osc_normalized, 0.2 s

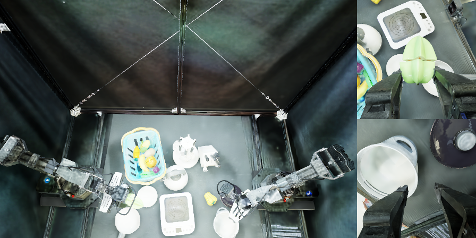R -111 -266 89, -13 9 -99, 73 -66 -16, 37. L -81 195 217, -19 -63 -75, -96 29 0, 40. Camera -215 16 1249, 44 -1 -90, 1 -100 2

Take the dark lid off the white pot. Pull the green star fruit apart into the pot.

[0.005, -0.002, 0.001, -0.004, 0.000, -0.001, 0.00, 0.000, 0.000, 0.000, 0.000, 0.000, 0.000, 0.20]
